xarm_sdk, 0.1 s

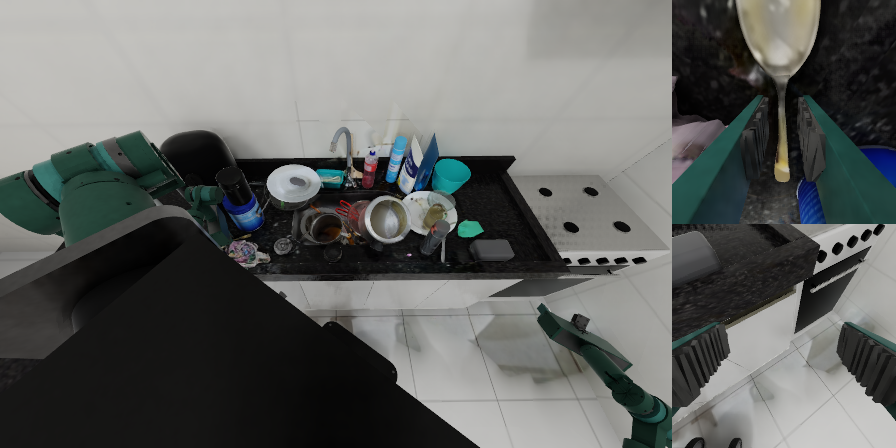R 562 -455 99, 75 2 -66, 1 -100 -1, 80. L 177 695 20, 1 0 -100, 50 87 1, 21. Base. Head 34 56. Camera 50 45 846, 46 32 -83, 56 -83 -1
right.set_servo_cartesian([562.2, -454.9, 99.4, -179.3, -48.8, 0.4])
right.set_gripper_position(850)
left.set_servo_cartesian([176.6, 694.6, 20.3, 179.6, 0.2, 150.0])
left.set_gripper_position(220)
base.move(0.0, 0.0, 0.0)
head.move(34.4, 56.0)

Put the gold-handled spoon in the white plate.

right.set_servo_cartesian([562.1, -454.9, 99.3, -179.4, -48.7, 0.4])
left.set_servo_cartesian([176.7, 694.8, 18.4, 179.6, 0.1, 150.0])
left.set_gripper_position(210)
head.move(34.2, 56.0)
